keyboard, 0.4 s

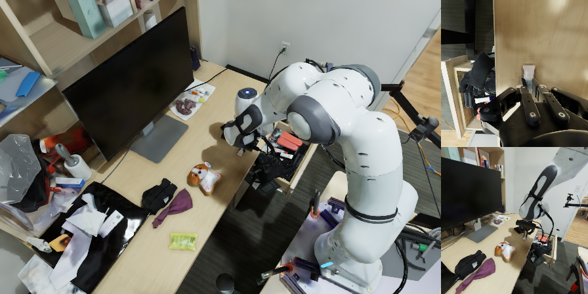R 98 1036 708, 2 100 1, -89 1 46, 16. Camera 1056, 0 82 57, 100 0 0

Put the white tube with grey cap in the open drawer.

> d51 r12 w20 q16 x15
